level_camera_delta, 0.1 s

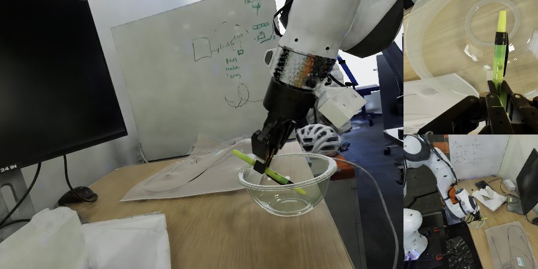R 83 162 499, -39 86 34, -65 1 -76, 11. Camera 245, -3 16 99, 98 21 0

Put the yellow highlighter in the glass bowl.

R496514504501499502523
